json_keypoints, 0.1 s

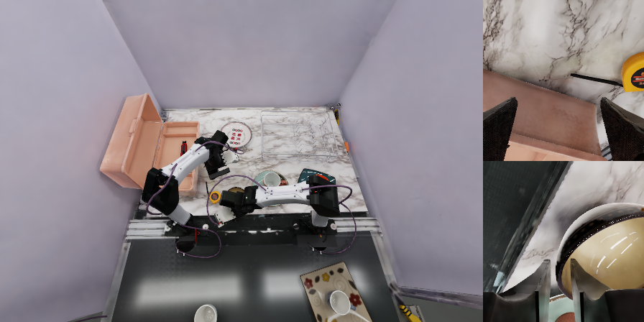R 81 43 50, 5 26 -97, 83 53 18, 18. L 262 189 101, 14 -7 -99, -93 -35 -10, 85. Camera -167 41 950, 49 0 -87, -1 -100 0
{"right": {"points": [75.6, 11.6, 165.7, 65.3, 32.4, 46.4, 97.1, 52.7, 53.4]}, "left": {"points": [245.3, 197.8, 219.1, 213.0, 170.9, 95.1, 310.3, 208.0, 105.9]}}

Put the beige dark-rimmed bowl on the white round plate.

{"right": {"points": [75.6, 11.7, 165.8, 66.8, 33.4, 46.8, 95.6, 51.8, 53.1]}, "left": {"points": [245.3, 197.7, 219.1, 213.1, 170.7, 95.0, 310.6, 208.0, 106.0]}}
